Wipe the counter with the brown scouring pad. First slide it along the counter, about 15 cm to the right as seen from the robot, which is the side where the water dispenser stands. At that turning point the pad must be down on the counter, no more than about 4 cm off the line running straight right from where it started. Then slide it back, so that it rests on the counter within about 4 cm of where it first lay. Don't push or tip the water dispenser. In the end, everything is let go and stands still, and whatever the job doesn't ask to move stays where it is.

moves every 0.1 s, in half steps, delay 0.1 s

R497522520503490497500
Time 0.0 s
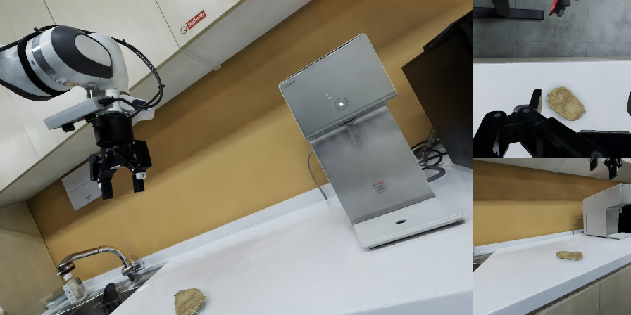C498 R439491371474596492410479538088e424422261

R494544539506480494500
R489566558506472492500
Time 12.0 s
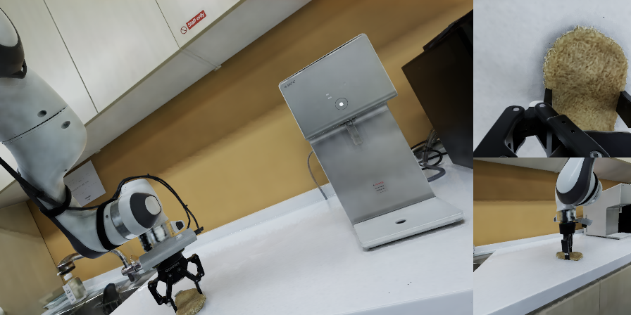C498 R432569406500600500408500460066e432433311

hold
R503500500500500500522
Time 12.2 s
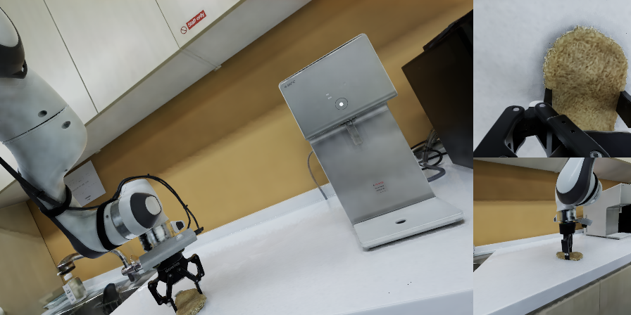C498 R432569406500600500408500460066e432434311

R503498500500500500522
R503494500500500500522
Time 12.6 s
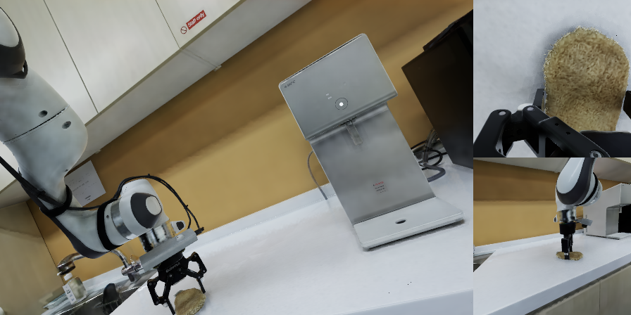C498 R432569406500600500408500460086e432434311

R500430500
R499386499
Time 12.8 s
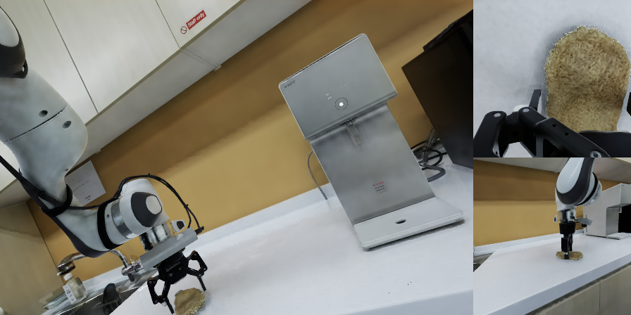C498 R432568406500600500408500460088e432433310

R499352493
R497336489
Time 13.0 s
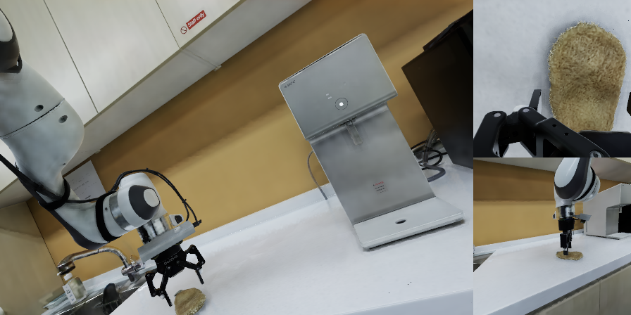C498 R433562407501600499408500460088e431432308

R493334484
R492380483
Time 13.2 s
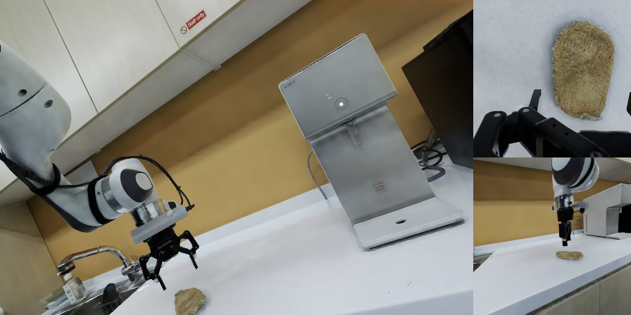C498 R433551408502600499408501461088e430429303

R490428484
R490470484
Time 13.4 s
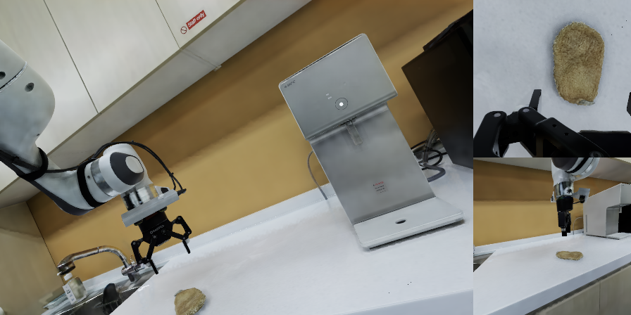C498 R433541407502600500408502461088e429427298

R490492487
R492498489
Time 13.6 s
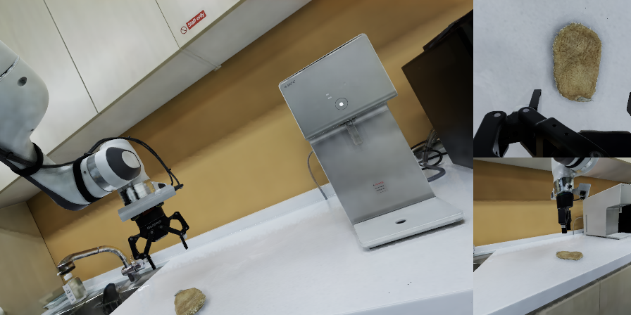C498 R433539407502600500408502461088e429427297

R492498489
R493498490
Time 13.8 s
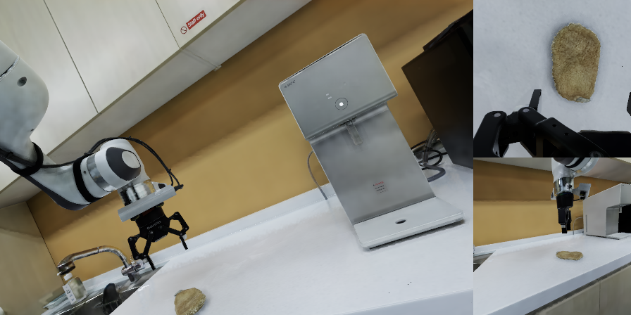C498 R433539407502600500408502461088e429427297

R496496490
R499496493
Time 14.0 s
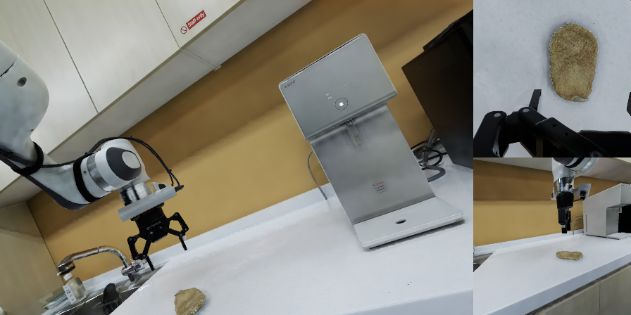C498 R432540407500600499408500461088e429427297

R499496493
R500494494
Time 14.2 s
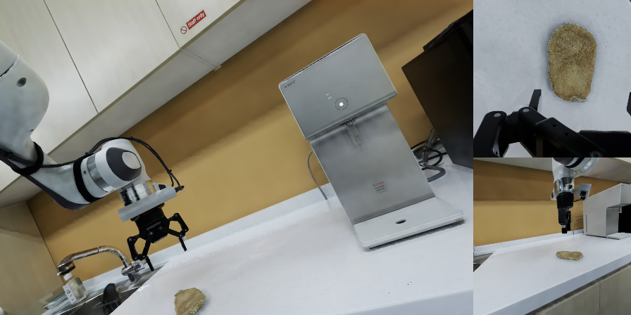C498 R432540406500600499408499460088e429427296

R501494496
R501496496
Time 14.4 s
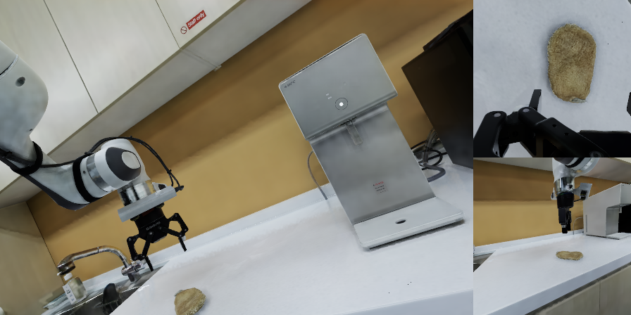C498 R432539406500600499408500460088e429426296

hold
hold
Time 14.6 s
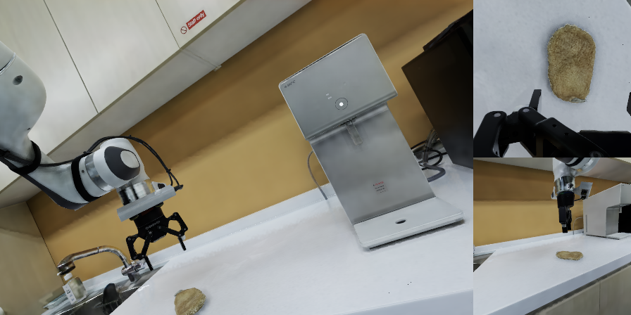C498 R432539406500600500408500460088e429426296

hold
hold
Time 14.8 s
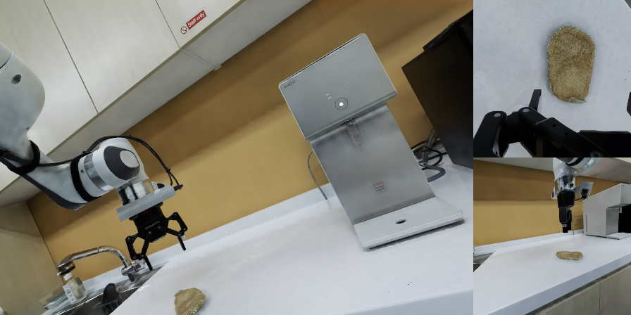C498 R432539405500600500408500460088e429426295

hold
hold
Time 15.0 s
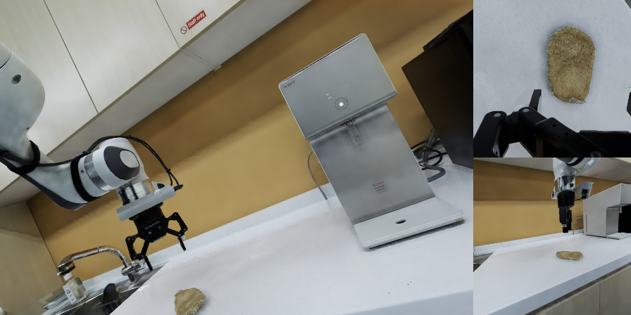C498 R432539405500600500408500460088e429426295

R500502503
R500502503
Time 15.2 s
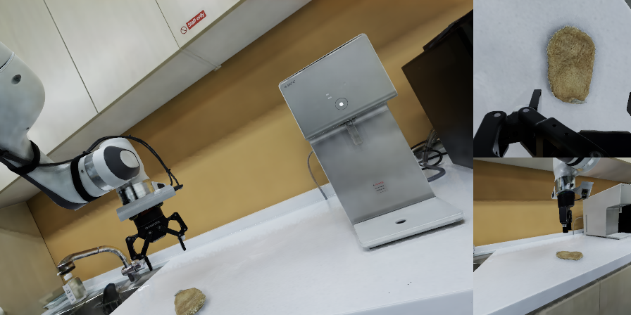C498 R432539405500600500408500460088e429426295

R500502503
R500502503
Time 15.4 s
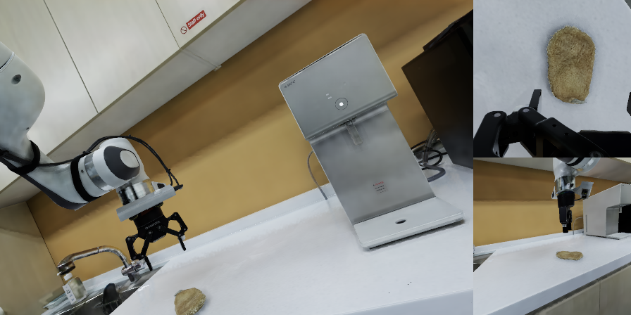C498 R432539405500600500408500460088e429426295

R500502503
R500502503
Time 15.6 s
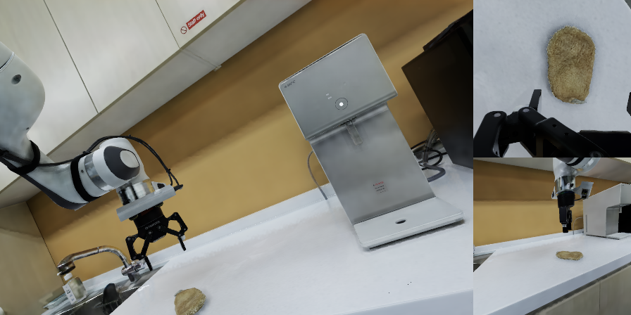C498 R432539405500600500408500460088e429426295

R500502503
R500502503
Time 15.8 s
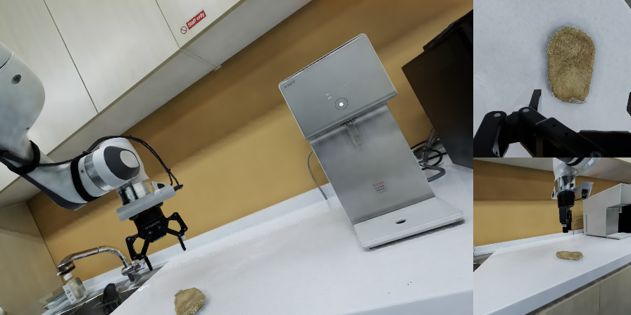C498 R432539405500600500408500460088e429426295

R500500503
R500502503
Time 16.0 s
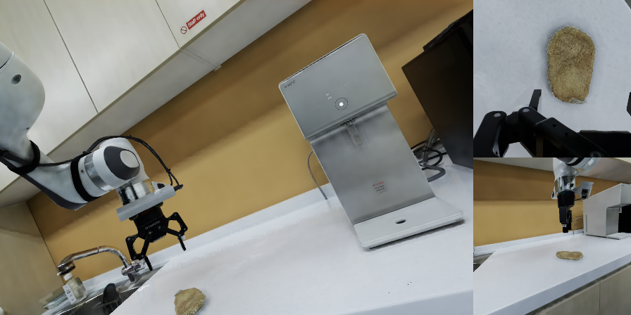C498 R432539405500600500408500460088e429426295

R500500503
R500500503
R500502503
done
